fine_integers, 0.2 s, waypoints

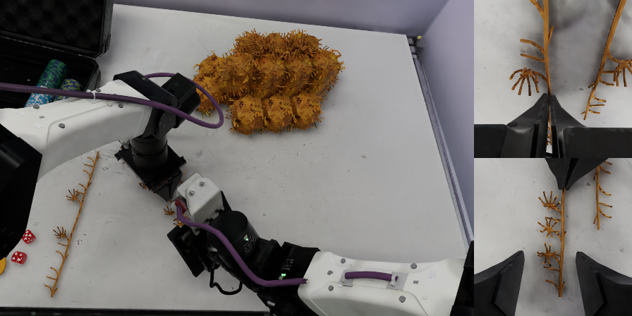R 220 -24 40, 61 54 -58, 69 -73 4, 55. L 303 30 18, -1 1 -100, 65 -76 -1, 3. Camera 3 1 717, 47 -14 -87, -5 -99 13
22034,-2403,3994,-23599,-9624,-12350,5494,30254,3011,1760,-29310,-10910,64,346

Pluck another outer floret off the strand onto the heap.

22528,-1904,3819,-23459,-9017,-12660,5496,30254,3011,1760,-29310,-10910,64,0
